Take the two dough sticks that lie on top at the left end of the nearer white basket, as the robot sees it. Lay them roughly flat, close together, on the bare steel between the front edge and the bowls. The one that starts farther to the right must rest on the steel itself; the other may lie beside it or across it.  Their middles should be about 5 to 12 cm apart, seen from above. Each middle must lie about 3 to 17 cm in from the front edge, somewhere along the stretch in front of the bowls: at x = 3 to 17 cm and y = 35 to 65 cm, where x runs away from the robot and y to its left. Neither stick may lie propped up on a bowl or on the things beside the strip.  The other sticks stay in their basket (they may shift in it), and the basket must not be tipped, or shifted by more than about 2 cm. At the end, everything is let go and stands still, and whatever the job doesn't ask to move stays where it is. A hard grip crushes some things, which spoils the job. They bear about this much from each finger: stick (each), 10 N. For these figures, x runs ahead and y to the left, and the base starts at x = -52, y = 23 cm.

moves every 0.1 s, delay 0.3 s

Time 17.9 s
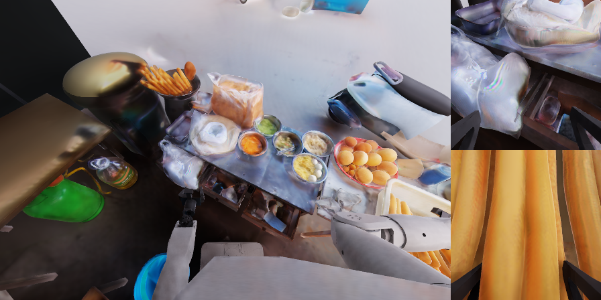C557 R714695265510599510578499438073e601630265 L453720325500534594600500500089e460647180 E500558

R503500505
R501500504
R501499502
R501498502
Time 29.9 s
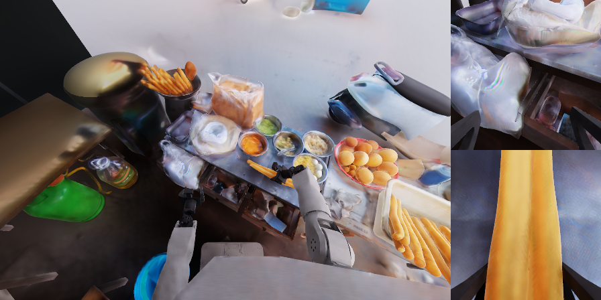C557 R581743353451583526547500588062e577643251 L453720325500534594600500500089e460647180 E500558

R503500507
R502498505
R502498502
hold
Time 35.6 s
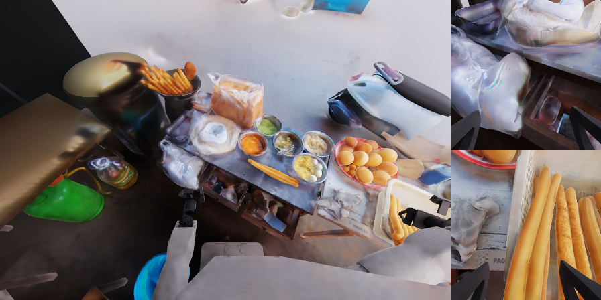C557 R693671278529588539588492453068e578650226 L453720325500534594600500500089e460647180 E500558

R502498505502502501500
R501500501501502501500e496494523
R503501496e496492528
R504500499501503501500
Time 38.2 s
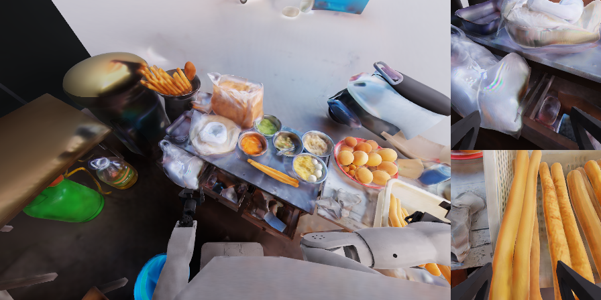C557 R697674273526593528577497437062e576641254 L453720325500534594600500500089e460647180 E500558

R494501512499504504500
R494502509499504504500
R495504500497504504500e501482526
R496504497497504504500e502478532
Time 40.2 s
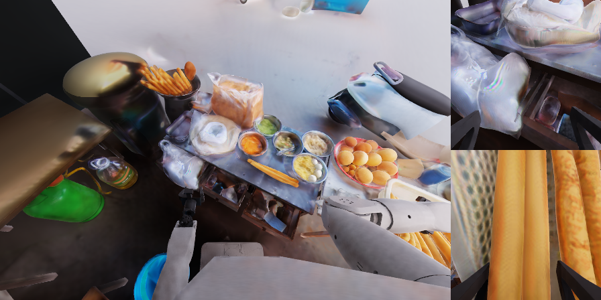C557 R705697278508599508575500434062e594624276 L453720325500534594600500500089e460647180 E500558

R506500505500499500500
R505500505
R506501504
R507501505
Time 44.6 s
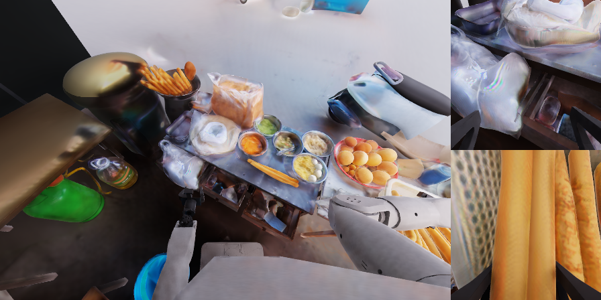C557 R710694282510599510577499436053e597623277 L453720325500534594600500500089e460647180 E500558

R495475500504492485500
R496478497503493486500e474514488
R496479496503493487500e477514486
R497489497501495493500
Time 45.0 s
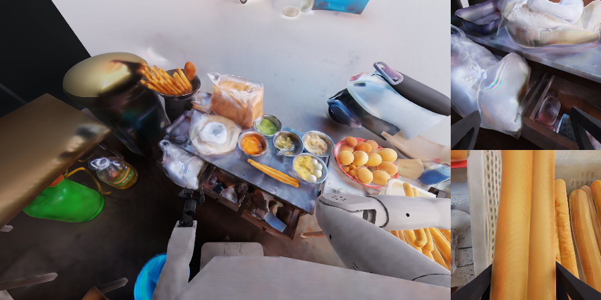C557 R710681284526595519582489444053e588625278 L453720325500534594600500500089e460647180 E500558

R498497496
R499499499
R500498500
R500497500
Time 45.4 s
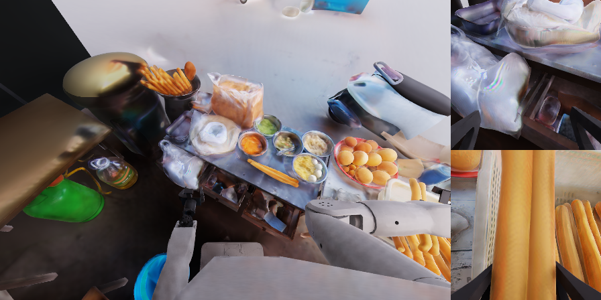C557 R709675283537589525584479450053e581629275 L453720325500534594600500500089e460647180 E500558

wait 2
R495498506500495499500
R489498511500490498500
R482499517501484498500
R477501518501481498500
R476503519500480498500
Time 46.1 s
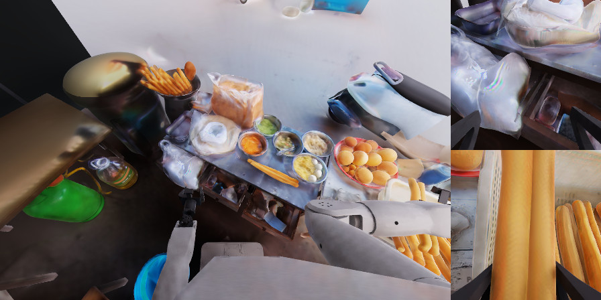C557 R709674284537589526585478453053e580629274 L453720325500534594600500500089e460647180 E500558

R477500519500481498500e488513480
R478499520501481498500e490513478
R478500516501480497500
R479502514500481497500
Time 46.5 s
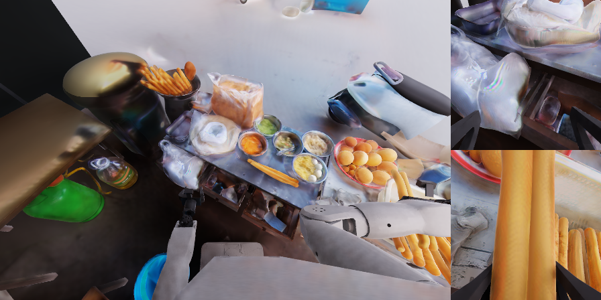C557 R701674293532588537594476476053e576633270 L453720325500534594600500500089e460647180 E500558

R478501517500481497500
R476499521501480498500
R475499521501480498500e497511478
R473501520501480498500e497512474
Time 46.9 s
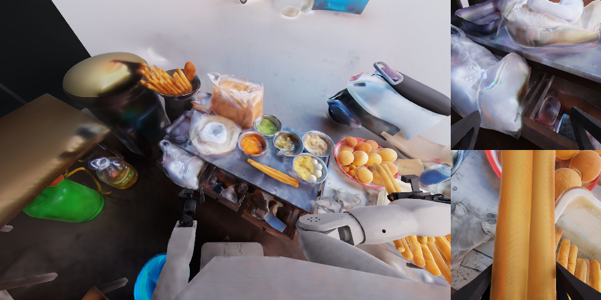C557 R692674301523586546596472505053e572637263 L453720325500534594600500500089e460647180 E500558

R471506515499480498500
R471510510499483500500
R467509515499484501500
R470507516500487501500e496509476
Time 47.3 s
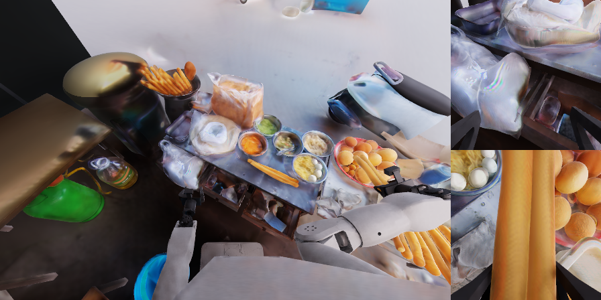C557 R681674312511585552590469531053e570641257 L453720325500534594600500500089e460647180 E500558

R468508515500489501500e496511471
R468514507498489501500
R471517501497490501500
R479509505499493501500e501506479
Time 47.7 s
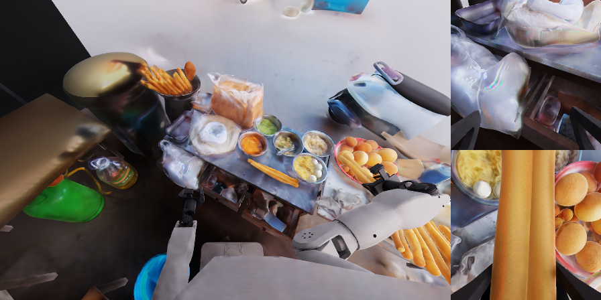C557 R667675321499584555582469549053e568643251 L453720325500534594600500500089e460647180 E500558

R474508509499493502500e502507475
R469512507498492503500
R472517500497493502500
R479510502498495502500e504505477
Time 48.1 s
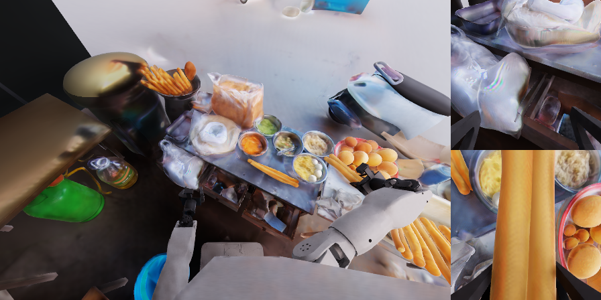C557 R656679324491585553576471559053e567646244 L453720325500534594600500500089e460647180 E500558

R473510507499495502500e506506472
R471514504498494502500
R475517498497495502500
R480511501498497502500e507503480
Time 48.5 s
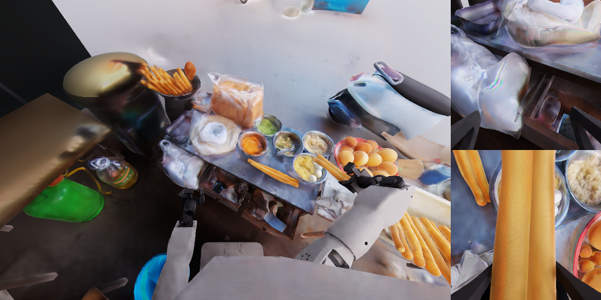C557 R647683326485585550572475565053e566648238 L453720325500534594600500500089e460647180 E500558

R474510505498496502500e510503476
R470514503498495503500
R476517498497496502500
R480511502498497502500e509501484
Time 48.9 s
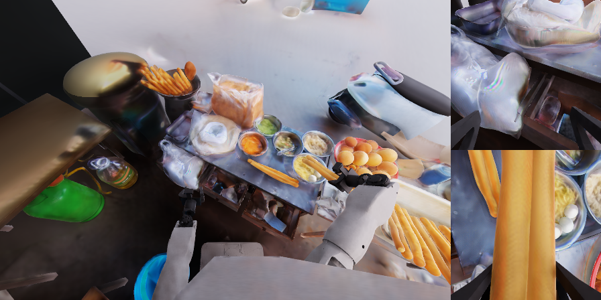C557 R636688328480586547568478570053e567649231 L453720325500534594600500500089e460647180 E500558

R474510506498496502500e512501481
R472513504498495503500
R477516500497497502500
R480510502498498502500e508500489
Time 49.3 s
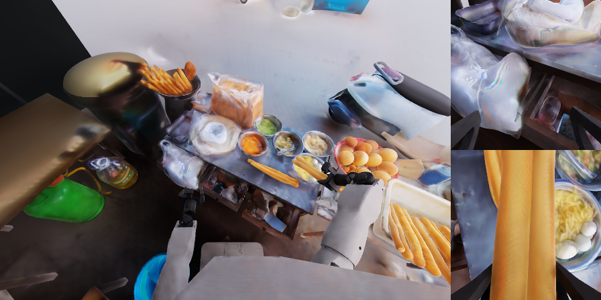C557 R626692330474586543564482574053e568650225 L453720325500534594600500500089e460647180 E500558

R475509505498496502500e511500488
R472513503498495503500
R476516502497496502500
R480510503499497502500e506499495
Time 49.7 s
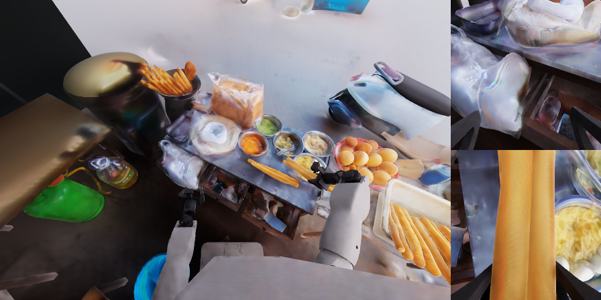C557 R612697333467586539560487579053e570651222 L453720325500534594600500500089e460647180 E500558

R474509505499496502500e508499494
R472511505498495502500
R475515504497496502500
R481511503498497502500
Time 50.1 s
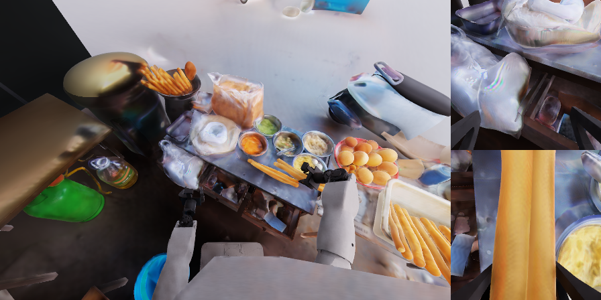C557 R602703334463586535556491583053e571651220 L453720325500534594600500500089e460647180 E500558

R478510507499497502500e505498501
R474514509499496502500e506498502
R469518508499495503500
R485513504
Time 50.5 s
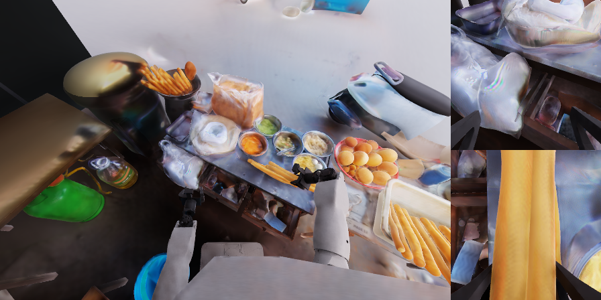C557 R595709334460587530552494585053e572651220 L453720325500534594600500500089e460647180 E500558

R485514505500498502500
R479521507499497502500
R474525510499497502500e502497512
R479517506499498502500e504498507
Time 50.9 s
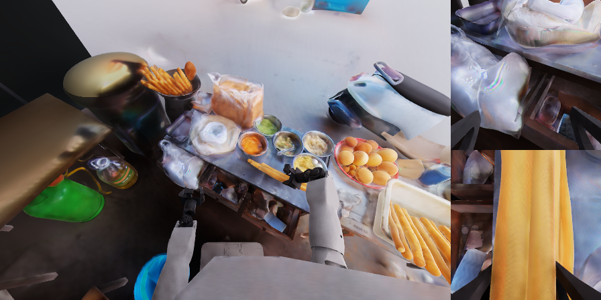C557 R588715336457586526549497587053e572650222 L453720325500534594600500500089e460647180 E500558

R487518504
R497526504500500500500
R493529507
R491520504499498501500
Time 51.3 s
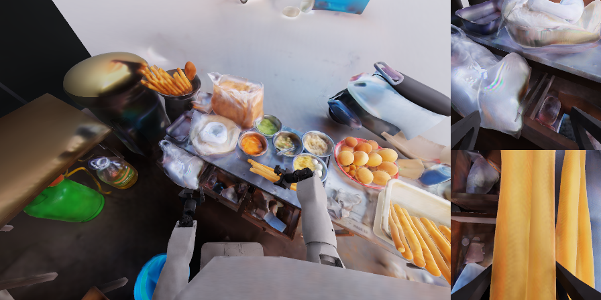C557 R577724338454585524545500589053e572650225 L453720325500534594600500500089e460647180 E500558

R493516504e505497510
R496516505e506497510
R499514506
R500512504
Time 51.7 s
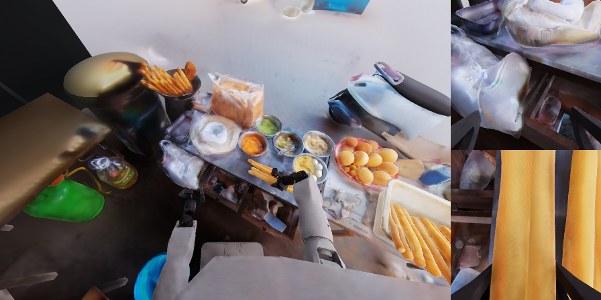C557 R575736338453586522544501590053e572649229 L453720325500534594600500500089e460647180 E500558

R499509503
R499504503
R499502504
R500503504
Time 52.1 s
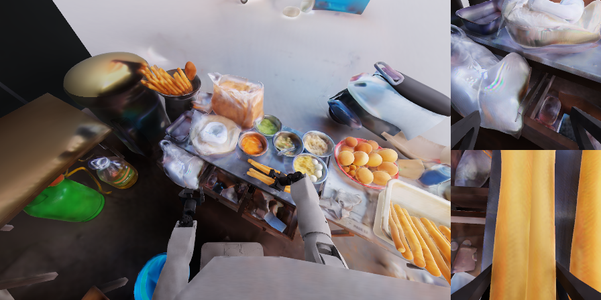C557 R575741339453586523544500590053e573649232 L453720325500534594600500500089e460647180 E500558

R499504504
R499505503
R499505503
R500502503
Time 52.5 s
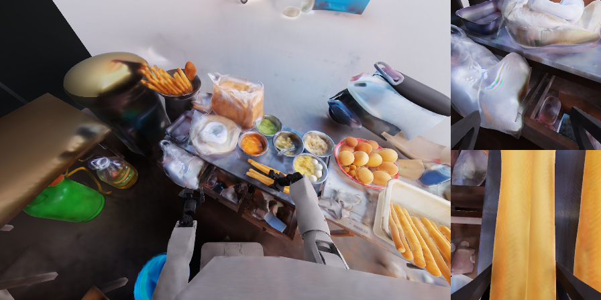C557 R574743340453585523545500590053e573648234 L453720325500534594600500500089e460647180 E500558

R500499503
R500497502
R500497503
R500497502
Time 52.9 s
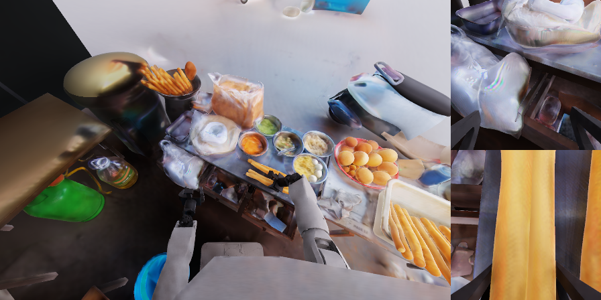C557 R574746340453585523545501589053e573648235 L453720325500534594600500500089e460647180 E500558

R500497502
R500497502
R500498501
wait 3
R500499500500500500507
R500499500500500500507
R500499500500500500505
hold
R502492499
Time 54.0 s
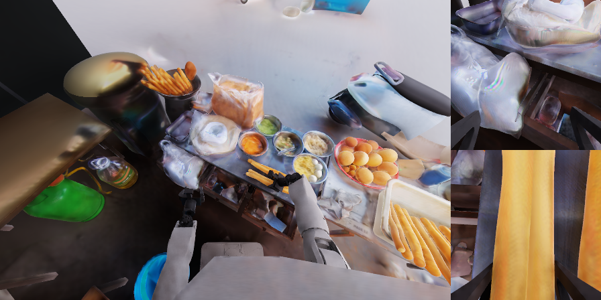C557 R574745340453585523544500590058e573648235 L453720325500534594600500500089e460647180 E500558

R503485498
R506474496
R508468494
R512460487
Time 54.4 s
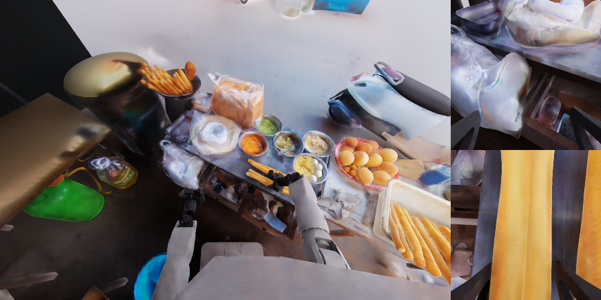C557 R574744341453585523544500590058e573648235 L453720325500534594600500500089e460647180 E500558

R515454482e513503465
R518451476e516503460
R523454469
R521459467
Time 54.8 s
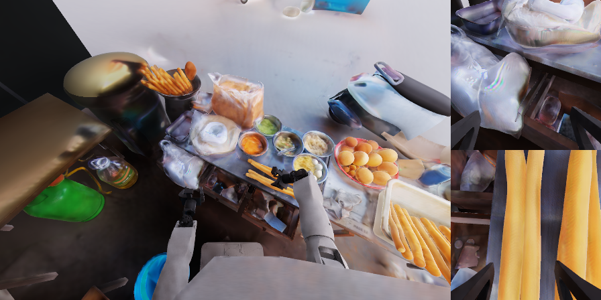C557 R576729340453585523544500590058e574650227 L453720325500534594600500500089e460647180 E500558

R517463467
R509480478
R503493490e507498488
R500501496
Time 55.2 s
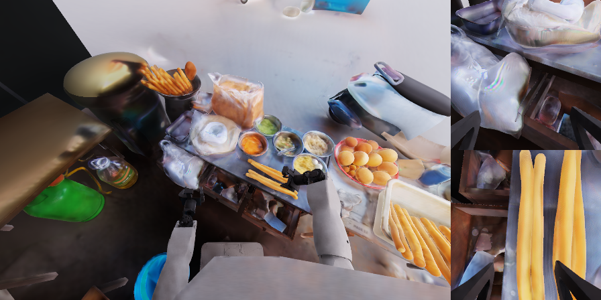C557 R585710328453585523544499590058e580650214 L453720325500534594600500500089e460647180 E500558

R499500498
R501501498
hold
hold
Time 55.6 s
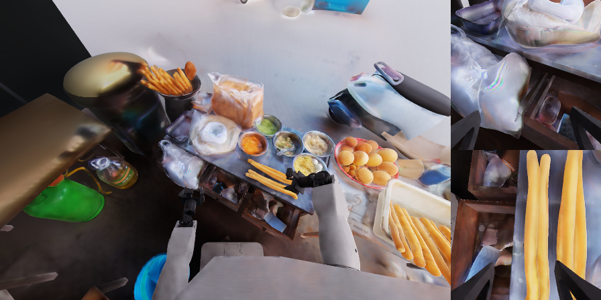C557 R585707326453585523543499590058e582650210 L453720325500534594600500500089e460647180 E500558

hold
hold
hold
hold
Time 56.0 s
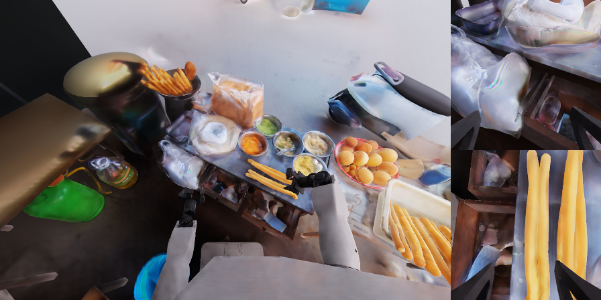C557 R585707326453585523544499590058e582650210 L453720325500534594600500500089e460647180 E500558

hold
hold
hold
hold
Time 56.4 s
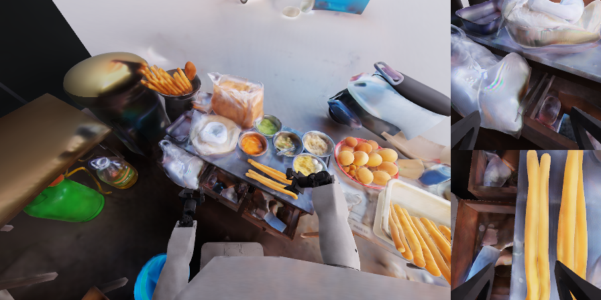C557 R585707326453585523544500590058e582650210 L453720325500534594600500500089e460647180 E500558

hold
hold
hold
hold
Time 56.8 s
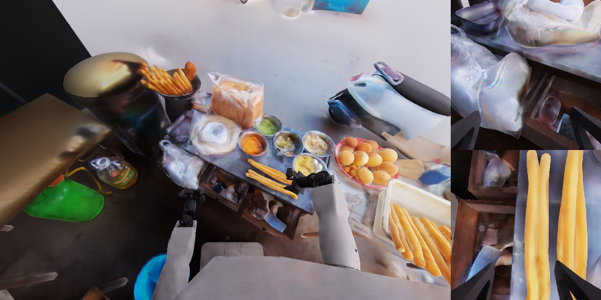C557 R586707326453585523544500590058e582650210 L453720325500534594600500500089e460647180 E500558

done
